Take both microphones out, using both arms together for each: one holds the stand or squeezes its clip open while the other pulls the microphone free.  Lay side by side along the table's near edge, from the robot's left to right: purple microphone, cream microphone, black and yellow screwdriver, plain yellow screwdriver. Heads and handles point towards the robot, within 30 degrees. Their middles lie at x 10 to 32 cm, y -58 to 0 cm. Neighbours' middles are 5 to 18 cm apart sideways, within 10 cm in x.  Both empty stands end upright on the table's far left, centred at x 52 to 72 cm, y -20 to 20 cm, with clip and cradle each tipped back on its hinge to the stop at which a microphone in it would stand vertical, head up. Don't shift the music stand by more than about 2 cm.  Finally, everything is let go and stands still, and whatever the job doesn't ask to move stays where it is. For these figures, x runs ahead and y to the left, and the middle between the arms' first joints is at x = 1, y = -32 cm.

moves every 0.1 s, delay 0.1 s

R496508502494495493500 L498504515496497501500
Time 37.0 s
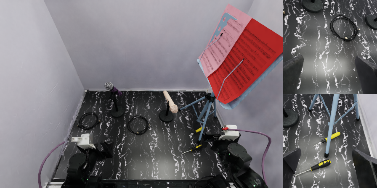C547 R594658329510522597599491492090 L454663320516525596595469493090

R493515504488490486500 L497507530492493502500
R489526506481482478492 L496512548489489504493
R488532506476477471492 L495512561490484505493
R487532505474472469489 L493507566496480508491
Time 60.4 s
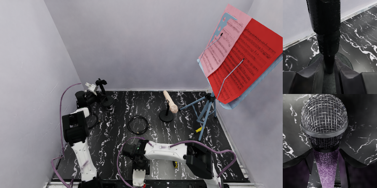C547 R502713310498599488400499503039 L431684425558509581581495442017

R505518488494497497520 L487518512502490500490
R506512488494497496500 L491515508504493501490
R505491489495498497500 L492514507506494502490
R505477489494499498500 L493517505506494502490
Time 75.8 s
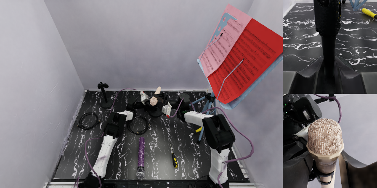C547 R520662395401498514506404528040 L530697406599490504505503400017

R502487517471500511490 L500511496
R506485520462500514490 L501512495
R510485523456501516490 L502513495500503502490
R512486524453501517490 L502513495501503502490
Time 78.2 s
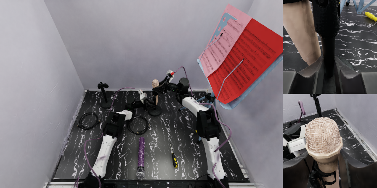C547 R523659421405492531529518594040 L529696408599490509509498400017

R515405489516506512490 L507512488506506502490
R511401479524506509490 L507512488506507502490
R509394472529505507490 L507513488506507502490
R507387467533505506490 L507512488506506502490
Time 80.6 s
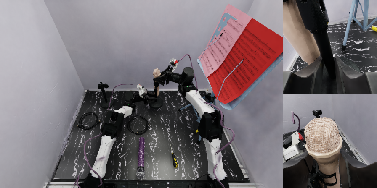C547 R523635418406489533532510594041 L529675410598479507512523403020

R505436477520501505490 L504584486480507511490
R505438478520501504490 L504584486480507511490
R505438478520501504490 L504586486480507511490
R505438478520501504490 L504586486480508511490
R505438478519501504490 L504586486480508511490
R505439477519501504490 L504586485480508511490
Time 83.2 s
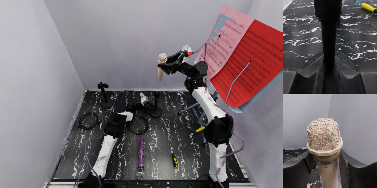C547 R526599406410467529537479591040 L530701405600492501502505400016

R501493498 L499500502
R500503504 L498499503
R498514511494501500490 L498499503
R498520515492501499490 L498499503
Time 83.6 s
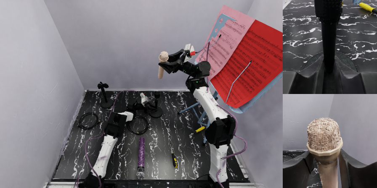C547 R527593403410464525537472589040 L531701404600492501501505400016

R498520515492500499490 L498499503
R491524512492501495490 L498487505504496497490
R484527508492501491490 L499475507507493495490
R474541498493501484490 L499474507506494495490
R466550486495500479490 L498475507504494496490
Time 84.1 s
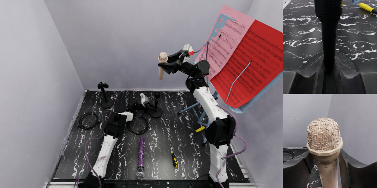C547 R526598405409470529537474589040 L531701403600492501501504400016

R461560468499498473490 L498475509505494496490
R463562456503497470490 L497475510506494496490
R471565448507495468490 L497476511506494496490
R477569446508494467490 L497476512507495496490
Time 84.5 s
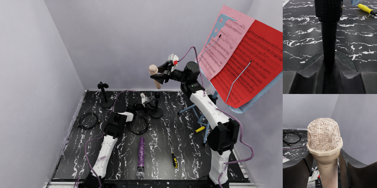C547 R514614393404494526526466590040 L531701403600492501501503400016

R484575446508493467490 L497462512507495496490
R487580446508492467490 L497448511507495496490
R492582444508489467490 L497449511507495496490
R495581443508487467490 L497451511510495495490
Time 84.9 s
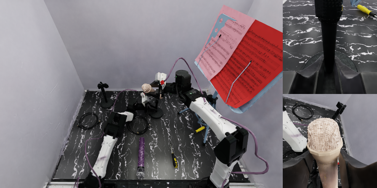C547 R509631378404518520510455589040 L531700402600493501501498400016

R498578441509483467490 L480448517512491495490
R501576439509481468490 L463443522513487496490
R505575437508479468490 L440440529513480497490
R508574435507477469490 L423437538515475497490
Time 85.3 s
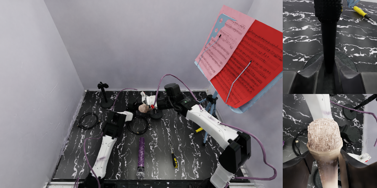C547 R507652362412546510482449584040 L529699400600496503502489401016

R512572435506475469490 L410438546520470497490
R514570435506473469490 L406440550524467497490
R519569434505470469490 L409447546527467498490
R522568433504469469490 L414452541528468500490
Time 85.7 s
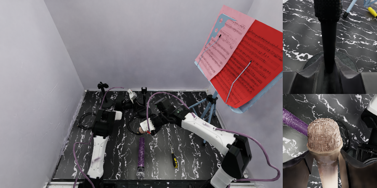C547 R509674341432573493444455570040 L502697408596500529529480406016

R528566432503466468490 L416456537530468502490
R531565433503465468490 L415461535529468503490
R536562435502464467490 L436460530528475503490
R541563437501463466490 L454458528527481503490
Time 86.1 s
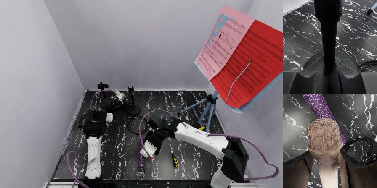C547 R513688324456588482417469547040 L485698411588500547546483413016

R540560446499468469490 L471469523524486503490
R539557455498472472490 L480479519523490503490
R533550469497481478490 L484490517522492503490
R526543479497488484490 L485500517520492503490
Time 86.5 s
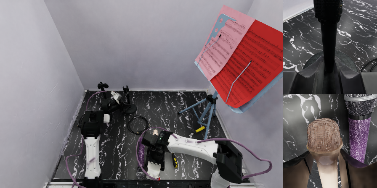C547 R520704309488596476401492514040 L479699413584499554553486416016

R519539486496494489490 L485510516518492503490
R514539489496497492490 L485520515515492503490
R510530490496498494490 L485518515512492502490
R509522490496499495490 L485516515508492502490
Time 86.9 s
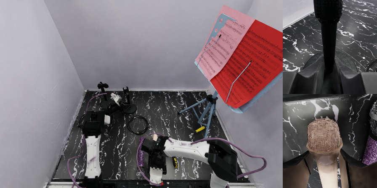C547 R523713308495597477401497510040 L479700414585493553553498415016

R508514489496499495520 L484513514505492501539
R509512489495499495520 L484512514503492501539
R509512489495499495519 L484512514503492501535
R512512488494499494500 L484501515507492502500
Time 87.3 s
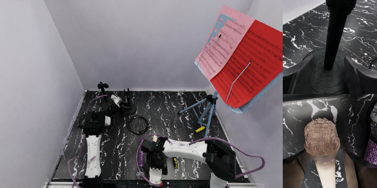C547 R522713309494597478401496510059 L479706413584496554554493416054

R512498489495499494500 L476487507509493502500
R509482491495499495500 L468479497509495502500
R509464497497501498500 L462469487509497502500
R507450503499503501500 L461458479508499502500
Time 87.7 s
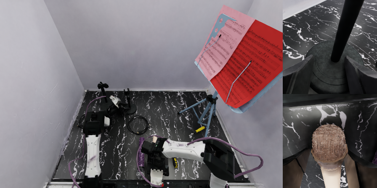C547 R526714307500597474400503509059 L471707414580497560559493420054

R521445519503511502495 L469434477509501502500
R537446532507518502495 L476415479510504502500
R555461546509526498491 L482407479509504502500
R564476551510529493494 L483410478507503501500
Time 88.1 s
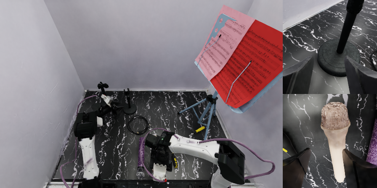C547 R532699315493598481402497521054 L461689410579493561561499421054

R570493550509530488492 L489442481502503501500
R572504548508530484500 L495472485
R572508547508530484494 L500495489497503500500
R571509548509530484500 L502503492497503499500
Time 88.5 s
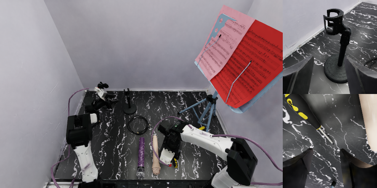C547 R549698329497599489411503546046 L458674407579492560561503421054

R571513547509530484494 L502500492
R570515548509529484500 L502499493
R570514548510529484494 L501498494
R571512548511528485500 L500496496
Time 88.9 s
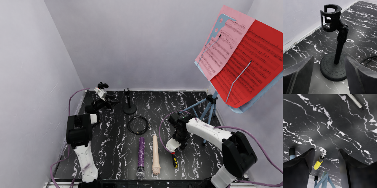C547 R571703342509599494429511570040 L458675406580493559559499419054

R569509546512527486495 L499494498
R566505545514525487500 L499493499503499501500
R544499534512517490500 L499493500503499501500
R524494526510510494500 L499493500
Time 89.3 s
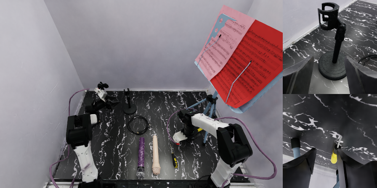C547 R593709353523597496454514588035 L459676405581493558558498419054

R508490517508505496500 L499493501
R503490513506503498500 L499494501
R503491511505503498500 L499497501
R503491510504503499500
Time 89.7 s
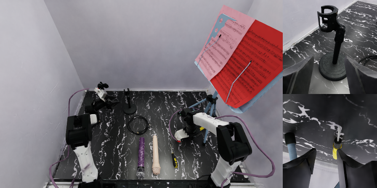C547 R595708355524597499456512589035 L459674405581492558558500419054

R502492508504503499500
R502496504
hold
hold
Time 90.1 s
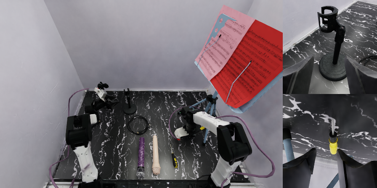C547 R595706357525597502458509590035 L459674405581492558558500419054

hold
hold
R503509504501499500500
R506517509503499500500
R509524512503499500500
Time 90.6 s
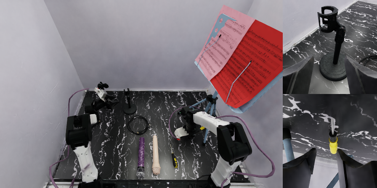C547 R595707358525597503458508591035 L458674405581492558559501419054

R511529510502498500500
R511529506
R508526502
R505518501
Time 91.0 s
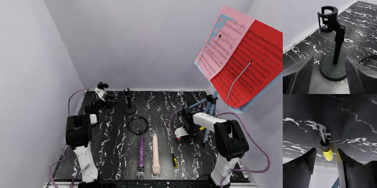C547 R598714361525597506459505591035 L458674405581492558559501419054

R504512499
R503508497500498500465
R504507495499498500465
R504507494498498499478
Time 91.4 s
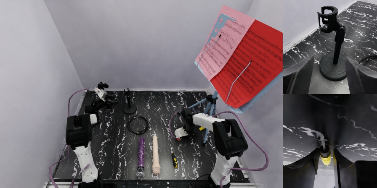C547 R598715363525596508458504591018 L458674405581492558559501419054

R504507493497498500483
R503507493497499500483
R502507493497500501483
R499497493498501502490
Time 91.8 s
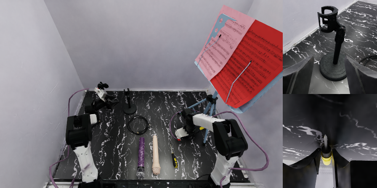C547 R599715363527596509457504590018 L458674405581492558559501419054

R498487493498502502490
R491483493500507505490
R484480493501512507490
R478477496504516508490
R475475501507517508490
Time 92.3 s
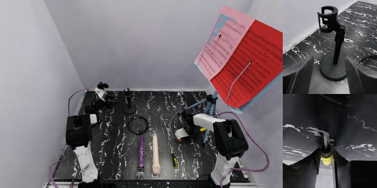C547 R598715360524597504464505593018 L458674405581492558559501419054

R475476504508515507490
R477477504508513506490
R480477504507512505490
R481477505507511505490
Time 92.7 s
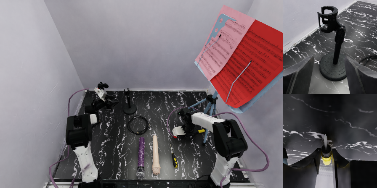C547 R594713358521598504474502597018 L458674405581492558559501419054

R482477506507510505490
R482477506507510505490
R483477506507509505490
R485478507507507504490
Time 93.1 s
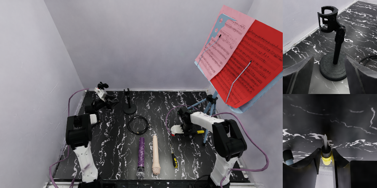C547 R592712358519598503483500598018 L458674405581492558559501419054

R487480507506505503490
R489481508506503503490
R489481508506502502490
R490481509506501502490
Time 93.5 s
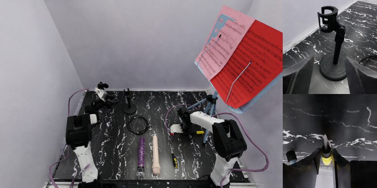C547 R591712357519598503487499599018 L458674405581492558559501419054

R490481509506501502490
R491483508505500502490
R495489505503500502490
R498497501
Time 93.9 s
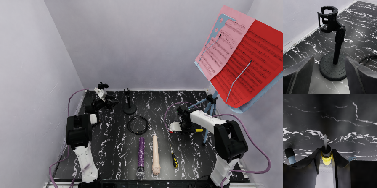C547 R588707360517598509487493599018 L458674405581492558559501419054

R500502499
R501502499
R501502500
R501502500
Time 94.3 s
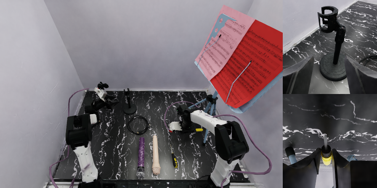C547 R588706359516598508487494599018 L458674405581492558559501419054

R501502500
R501502500
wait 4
R488498498501509502490
R476494495501518504490
R469492488500530505490
R465493480498538506490
R473498468494546505490
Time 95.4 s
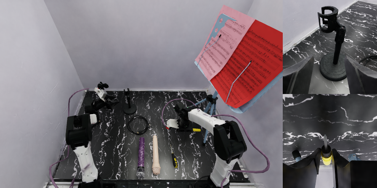C547 R580703359513599509506490599018 L458674405581492558559501419054

R481501460491550504490
R487503456489553502490
R490504455489553501490
R492505456488554499490
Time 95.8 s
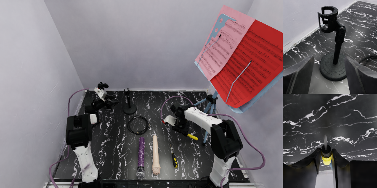C547 R575703350510599499545497589018 L458674405581492558559501419054

R493506457488554498490
R496509458487554497490
R498512458486554497490
R501516460485553496490
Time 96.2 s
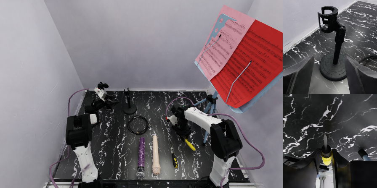C547 R571704339505599486584503554018 L458674405581492558559501419054

R501517463486552496490
R499520471489541497490
R498524478491531498490
R497527488495519499490
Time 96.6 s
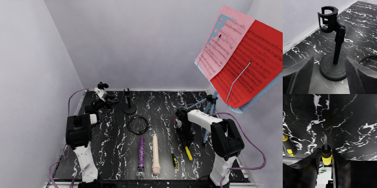C547 R572708331501597475598504519018 L458674405581492558559501419054

R497530494497512499490
R499524495497507499490
R501516495498505499490
R501508495498503500518
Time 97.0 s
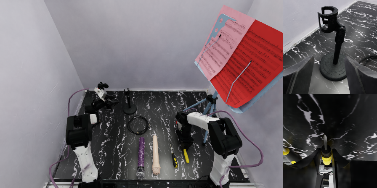C547 R570715330498597474600504508018 L458674405581492558559501419054

R502505494497503500518
R502504493497503500516
R503504493497503499500
R503490498498502499500
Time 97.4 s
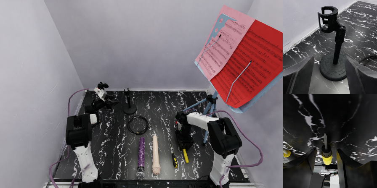C547 R570715330498597474600504507034 L458674405581492558559501419054

R502475504500502499500
R501467517510504499500
R499462529521506499500
R498465542534510498500
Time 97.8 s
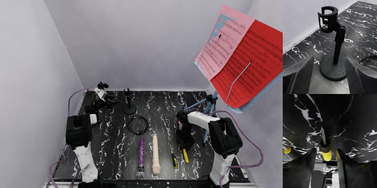C547 R570712331497597475600504503034 L458674405581492558559501419054

R498470553544513497500
R500481563549516496500
R502490568550519495500
R502493577552521495500
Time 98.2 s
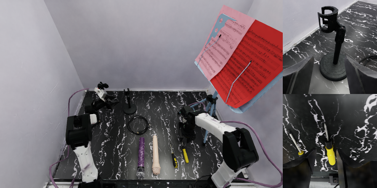C547 R571705343499599515599503490034 L458674405581492558559501419054

R501492585555522495500
R502487589557523495500
R503481591559525495500
R505474588560527496505
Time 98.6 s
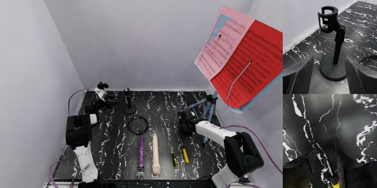C547 R572710358509587548597503476034 L458674405581492558559501419054

R506472583560529496505
R508471571559531497505
R509466562560532499500
R508461548560534502500
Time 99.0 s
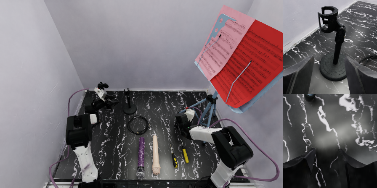C547 R573713377529557577590511458039 L458674405581492558559501419054

R508456536560535506500
R507457522547528507500
R507459512534520507500
R507461507524513506500
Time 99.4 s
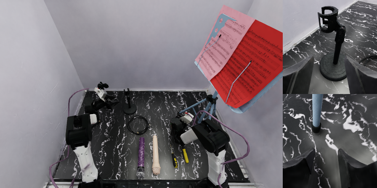C547 R575710388550520584578532446039 L458674405581492558559501419054

R505469504516509505500
R502479502511506503500
R501485500507504502500
R500488500505503501500
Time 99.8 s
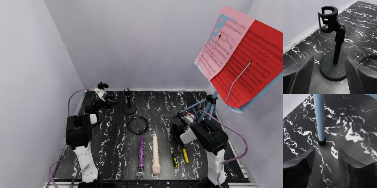C547 R576705389554513583574540446039 L458674405581492558559501419054

R498493500503501500500
R498495501
R498497501
hold
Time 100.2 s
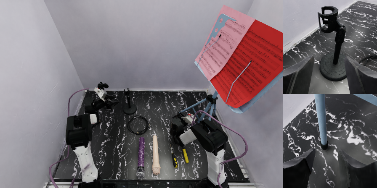C547 R576702389556510582572543446039 L458674405581492558559501419054

hold
hold
R504500512
R510500523
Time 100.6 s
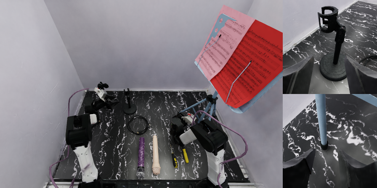C547 R576702389556510582573542446039 L458674405581492558559501419054

R513501530
R516505532
R515510526497498499500
R512511523496497499500
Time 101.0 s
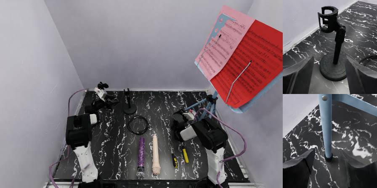C547 R580700396557508582571545446039 L458674405581492558559501419054

R507510516496497499500
R504509511497498499500
R502509506497498499461
R501510505497498500461
